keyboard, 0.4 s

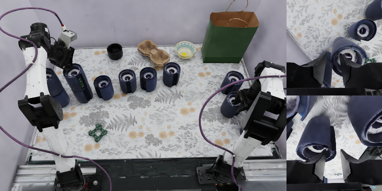R 413 843 469, 3 100 -5, 4 -5 -100, 35. L -363 725 635, 29 82 49, 85 2 -53, 35. Camera 952, -2 84 54, 100 3 0

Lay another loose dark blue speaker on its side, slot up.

R> d1 s1 x1
